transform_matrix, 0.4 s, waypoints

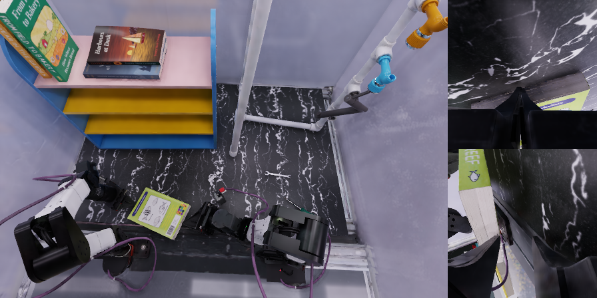R 86 71 31, 29 84 -46, -15 -43 -89, 36. L 155 294 15, 10 -33 -94, 86 -44 25, 0. Camera -28 -41 903, 44 0 -90, 4 -100 2
right matrix: 0.946 -0.151 0.285 0.086 -0.323 -0.431 0.842 0.071 -0.004 -0.889 -0.457 0.031; gripper: 0.036
left matrix: 0.501 0.859 0.104 0.155 0.831 -0.444 -0.335 0.294 -0.241 0.255 -0.937 0.015; gripper: 0.000

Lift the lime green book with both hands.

right matrix: 0.941 -0.093 0.324 0.100 -0.337 -0.249 0.908 0.095 -0.004 -0.964 -0.266 0.090; gripper: 0.038
left matrix: 0.479 0.877 0.037 0.135 0.799 -0.419 -0.431 0.274 -0.363 0.236 -0.902 0.023
